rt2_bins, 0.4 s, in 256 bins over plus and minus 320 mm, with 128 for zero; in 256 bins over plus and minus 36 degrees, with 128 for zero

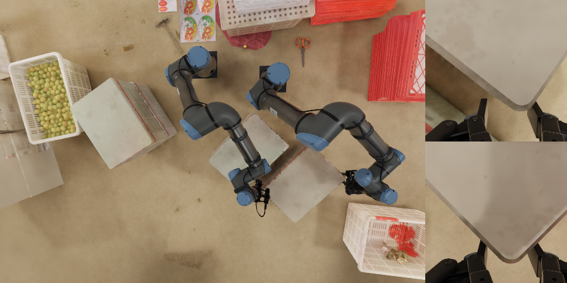R -482 -748 232, -5 23 -97, 97 25 1, 46. L -671 -303 218, -4 -39 -92, -99 -12 9, 45. Camera -242 -56 1617, -15 8 -99, 21 -97 -11

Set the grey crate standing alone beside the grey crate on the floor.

0 128 128 127 128 127 127 218 128 128 127 128 128 128 220
